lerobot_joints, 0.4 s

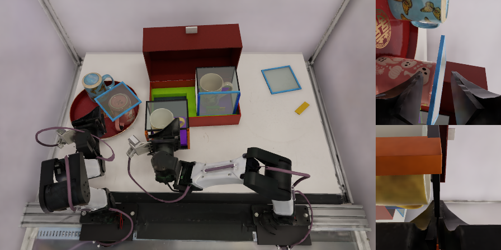R joints 79 110 66 44 75 -89, 251 66 240, 100 7 0, 0 0 100, 2. L joints 15 80 10 63 -4 -90, 351 373 131, 94 30 -18, 18 6 98, 39. Camera -174 9 981, 49 2 -87, 1 -100 -1
{"right_j1.pos": 78.8, "right_j2.pos": 109.8, "right_j3.pos": 65.6, "right_j4.pos": 43.8, "right_j5.pos": 74.8, "right_j6.pos": -89.5, "right_grip.pos": 2, "left_j1.pos": 14.8, "left_j2.pos": 80.4, "left_j3.pos": 9.6, "left_j4.pos": 63.2, "left_j5.pos": -4.3, "left_j6.pos": -89.7, "left_grip.pos": 46}

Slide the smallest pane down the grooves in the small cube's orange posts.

{"right_j1.pos": 78.8, "right_j2.pos": 109.8, "right_j3.pos": 65.6, "right_j4.pos": 43.8, "right_j5.pos": 74.8, "right_j6.pos": -89.5, "right_grip.pos": 0, "left_j1.pos": 14.9, "left_j2.pos": 89.1, "left_j3.pos": 12.0, "left_j4.pos": 72.9, "left_j5.pos": -3.8, "left_j6.pos": -89.4, "left_grip.pos": 46}
